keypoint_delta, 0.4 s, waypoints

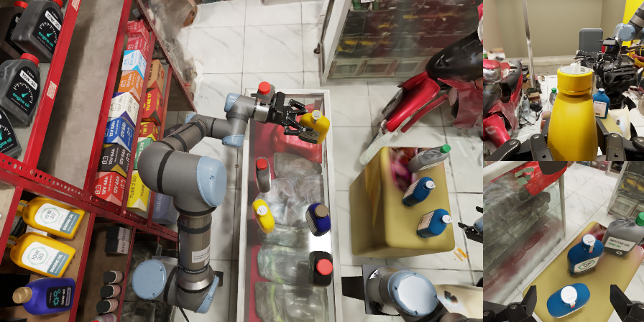R 684 1192 205, -39 77 51, 80 1 60, 88. L 154 1076 541, 95 25 -18, -19 0 -98, 55. Camera 1246, -9 93 35, 100 10 0

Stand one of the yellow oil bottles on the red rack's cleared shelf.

R500500500504501503496500497 L462442458521496630478495552
